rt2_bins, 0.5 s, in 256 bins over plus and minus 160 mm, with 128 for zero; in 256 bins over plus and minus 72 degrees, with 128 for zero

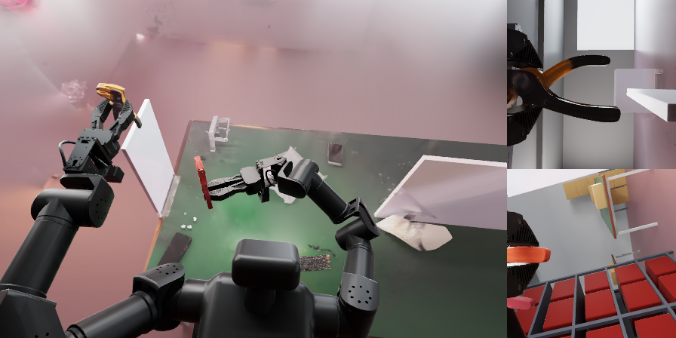R 330 187 399, -41 91 -1, -89 -40 24, 19. L 454 437 639, 100 0 1, 0 100 -1, 45. Camera -127 22 1222, 57 3 -82, 9 -100 3

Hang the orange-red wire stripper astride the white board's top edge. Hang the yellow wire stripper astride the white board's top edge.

0 128 128 128 128 128 128 255 131 139 125 131 130 126 255
